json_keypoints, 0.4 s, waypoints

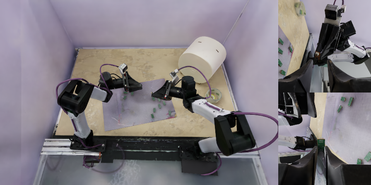R 272 -52 158, 33 90 -30, 23 -38 -90, 13. L 315 34 171, 25 -97 1, -13 -2 99, 27. Camera -139 -23 915, 48 7 -87, 8 -100 -3
{"right": {"points": [232.8, -160.0, 194.0, 268.4, -46.2, 172.5, 275.8, -58.7, 143.4]}, "left": {"points": [285.5, 150.4, 169.3, 312.2, 33.7, 194.4, 318.4, 34.6, 147.8]}}

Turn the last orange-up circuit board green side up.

{"right": {"points": [209.5, -155.9, 183.2, 245.7, -66.9, 110.6, 250.9, -81.6, 98.0]}, "left": {"points": [283.1, 154.6, 170.7, 309.4, 38.0, 196.7, 315.9, 38.7, 149.7]}}
